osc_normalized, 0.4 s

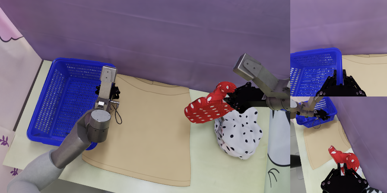R 437 -161 347, 18 54 -82, 95 -32 -1, 9. L 474 236 133, 77 13 -62, 6 -99 -14, 17. Camera 113 7 1063, 35 9 -93, 25 -97 0

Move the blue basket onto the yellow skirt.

[-0.002, 0.000, -0.002, 0.000, 0.000, 0.000, 1.00, -0.034, -0.286, -0.001, 0.001, -0.008, -0.103, 1.00]
